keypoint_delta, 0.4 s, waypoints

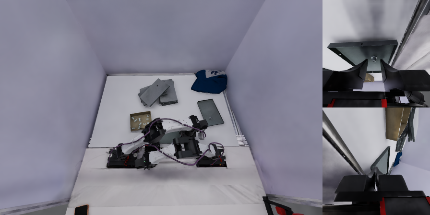R -28 948 251, -3 55 83, 10 -83 55, 0. L 148 942 298, -4 100 -1, -6 -1 -100, 43. Camera 969, 0 87 50, 100 0 0

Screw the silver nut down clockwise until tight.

R500500500500500500500500500 L502501500501501494502501503
